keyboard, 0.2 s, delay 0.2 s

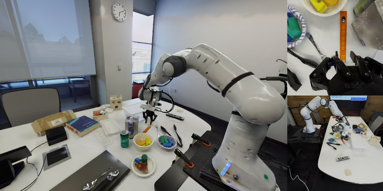R 68 584 904, -10 98 -19, -87 0 50, 45. Camera 657, 1 34 94, 100 -4 0

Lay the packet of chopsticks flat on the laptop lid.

> a3 f11 s2
